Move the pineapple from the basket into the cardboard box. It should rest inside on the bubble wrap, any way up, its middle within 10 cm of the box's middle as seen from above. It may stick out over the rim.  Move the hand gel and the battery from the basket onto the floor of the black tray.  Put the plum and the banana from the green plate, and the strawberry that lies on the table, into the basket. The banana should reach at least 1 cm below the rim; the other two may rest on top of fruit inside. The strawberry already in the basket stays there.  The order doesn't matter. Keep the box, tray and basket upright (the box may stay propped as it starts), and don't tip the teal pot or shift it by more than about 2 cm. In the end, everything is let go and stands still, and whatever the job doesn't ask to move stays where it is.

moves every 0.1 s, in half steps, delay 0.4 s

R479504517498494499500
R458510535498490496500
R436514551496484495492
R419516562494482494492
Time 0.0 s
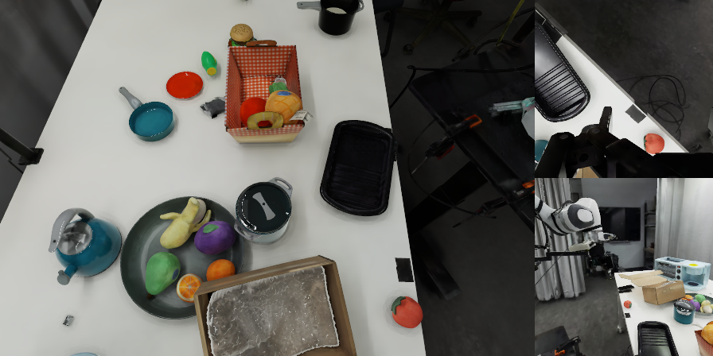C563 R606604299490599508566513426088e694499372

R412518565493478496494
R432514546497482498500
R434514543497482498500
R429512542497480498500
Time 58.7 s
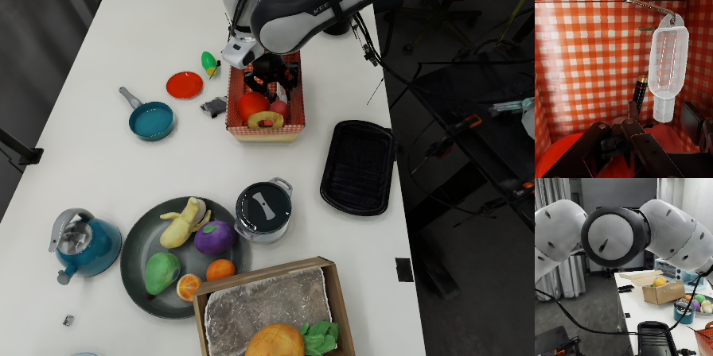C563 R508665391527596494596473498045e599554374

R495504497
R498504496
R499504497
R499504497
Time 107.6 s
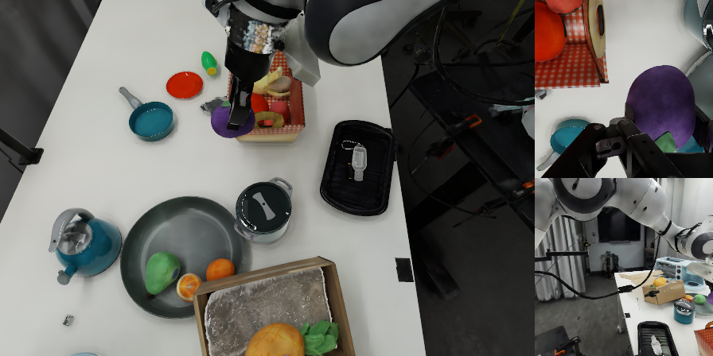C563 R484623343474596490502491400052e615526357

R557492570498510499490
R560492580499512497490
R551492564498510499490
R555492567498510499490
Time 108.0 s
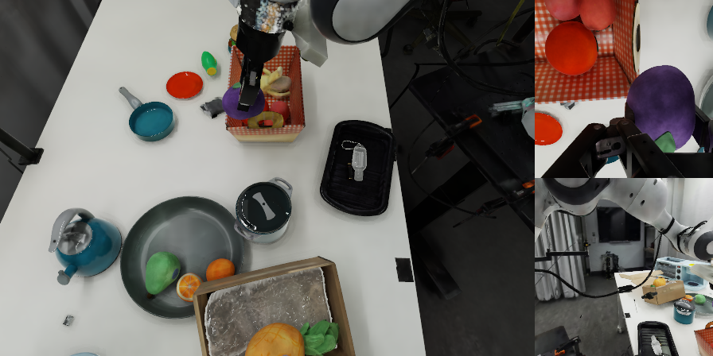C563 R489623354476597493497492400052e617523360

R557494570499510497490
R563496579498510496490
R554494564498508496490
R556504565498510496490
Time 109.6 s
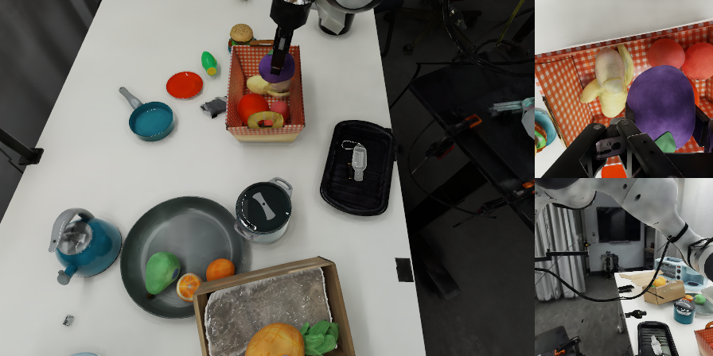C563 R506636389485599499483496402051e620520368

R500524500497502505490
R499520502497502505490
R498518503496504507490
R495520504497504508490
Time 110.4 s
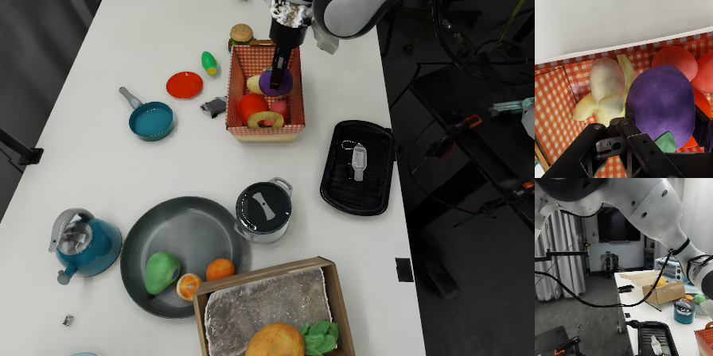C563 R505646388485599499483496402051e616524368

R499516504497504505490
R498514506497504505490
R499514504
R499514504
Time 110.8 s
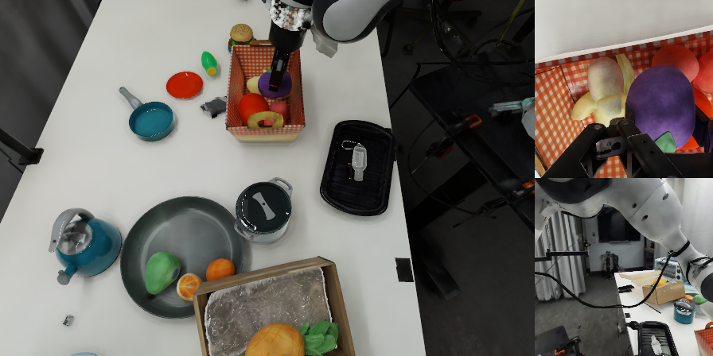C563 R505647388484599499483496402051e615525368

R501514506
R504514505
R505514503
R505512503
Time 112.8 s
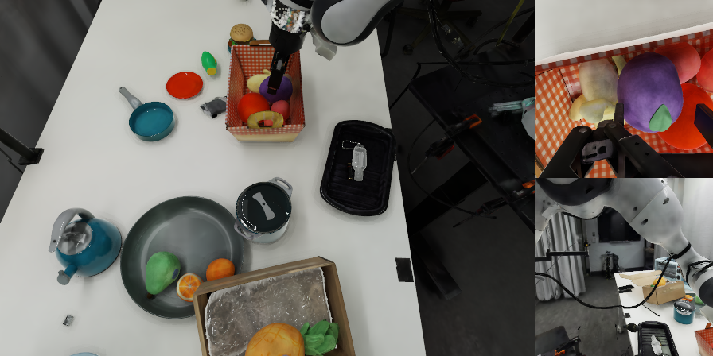C563 R504649389482598498482494402068e615525369

R524390504
R531372504
R536366504
R534388503
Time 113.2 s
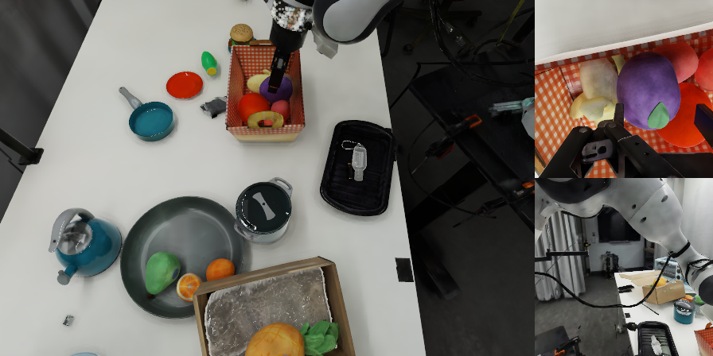C563 R504647389481598498482495402068e616524369

R531412504
R524452504
R517482504
R509502504502504497500
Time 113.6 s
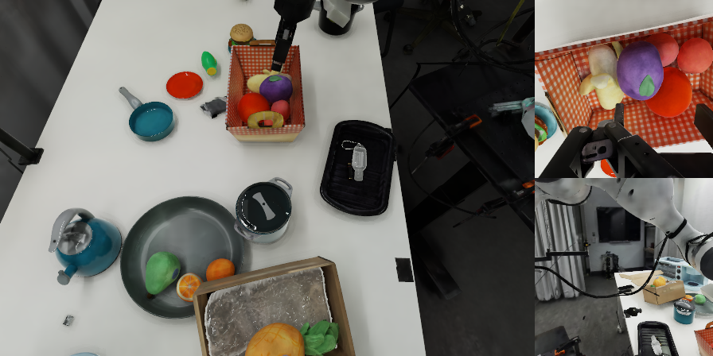C563 R506631389481598497483494402068e623517369

R506508506503504495500
R501504506
R497500505
R493498503
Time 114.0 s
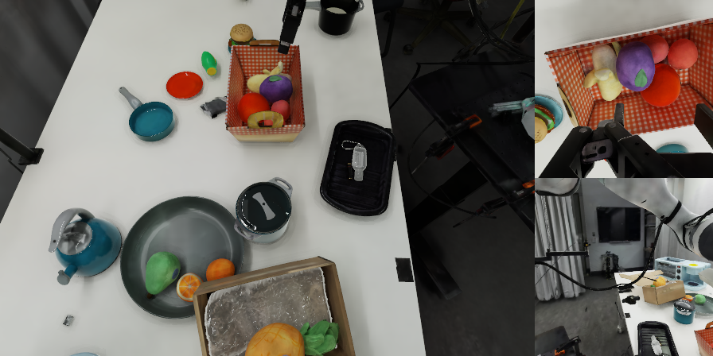C563 R509619389481598496483493402068e630511369

R492498502
R492498502
R492498502
R493500500
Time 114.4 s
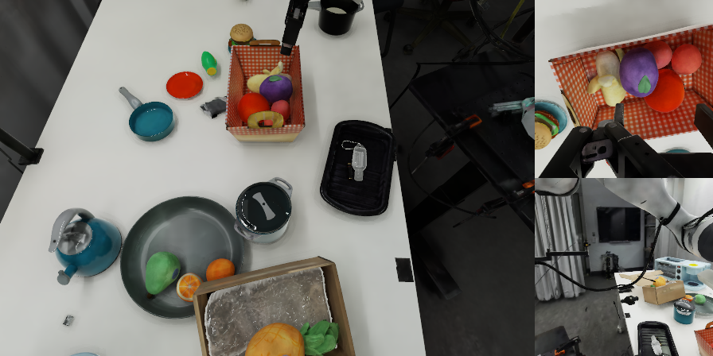C563 R511620389483598498482494402068e630511369

R494502501
R494504501
R497504501
hold
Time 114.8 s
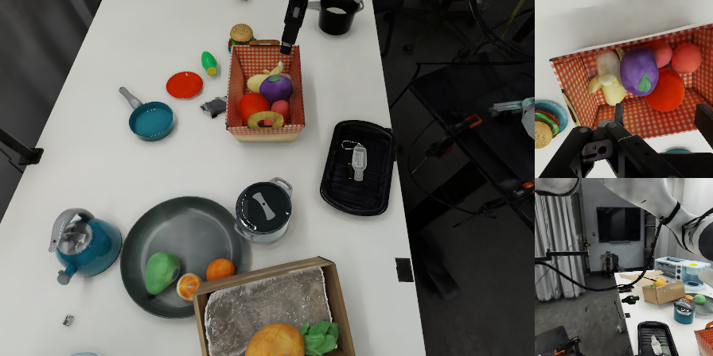C563 R511620389483598498482495402068e630511369

hold
hold
hold
hold
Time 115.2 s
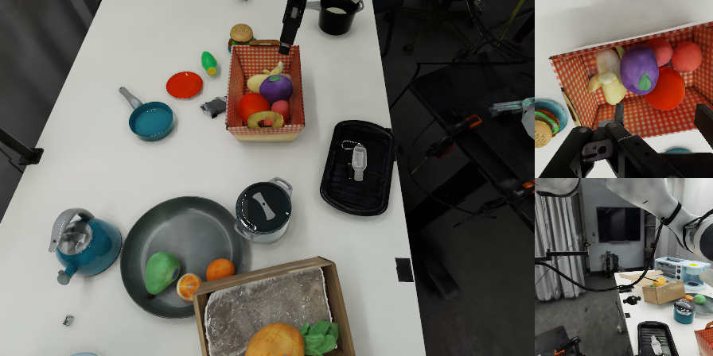C563 R510620389483598498482495402068e630512369

hold
hold
hold
hold
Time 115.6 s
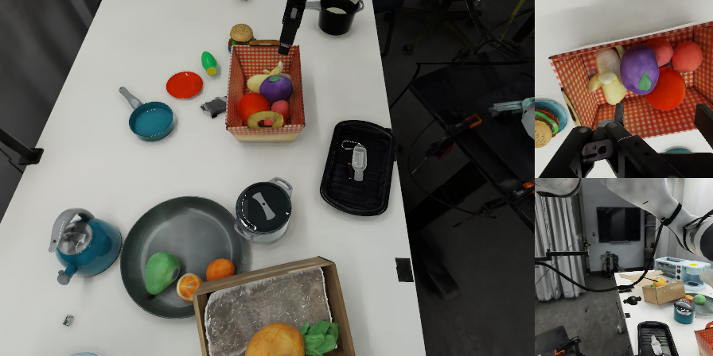C563 R510620389483598498482495402068e629512369

hold
hold
hold
hold
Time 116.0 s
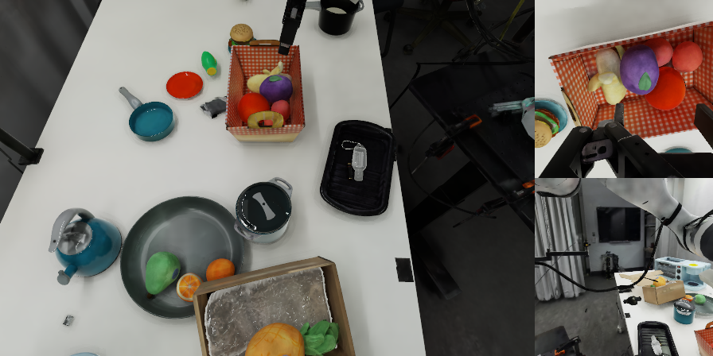C563 R510620389483598498482495402068e629512369

hold
hold
hold
hold
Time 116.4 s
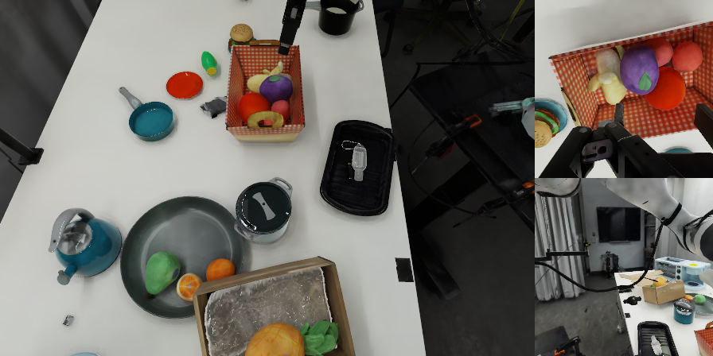C563 R510620389483598498482495402068e629512369

done
